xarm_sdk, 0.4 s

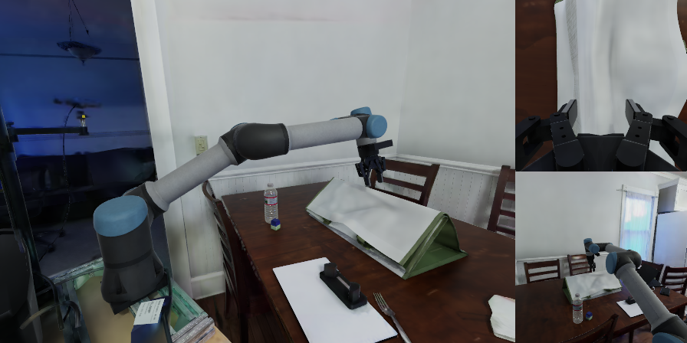R 824 -366 228, 0 -24 -97, -89 44 -11, 56. Camera -125 -614 485, 70 68 -22, 69 -73 -5
arm.set_servo_cartesian([823.6, -365.7, 227.7, -173.5, -12.2, -117.9])
arm.set_gripper_position(561)

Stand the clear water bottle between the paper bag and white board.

arm.set_servo_cartesian([822.2, -365.7, 233.0, -173.3, -12.2, -118.0])
arm.set_gripper_position(564)
